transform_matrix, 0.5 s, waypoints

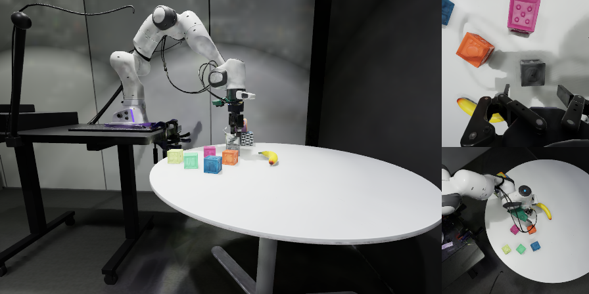R 593 -234 98, 0 0 -100, -30 96 0, 84. Camera 582 -1221 245, -6 98 -20, 100 6 0
matrix: -0.955 -0.297 -0.002 0.593 -0.297 0.955 -0.001 -0.234 0.002 -0.001 -1.000 0.098; gripper: 0.084

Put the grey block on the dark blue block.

matrix: -0.933 -0.361 0.011 0.585 -0.361 0.933 -0.006 -0.233 -0.008 -0.010 -1.000 0.043
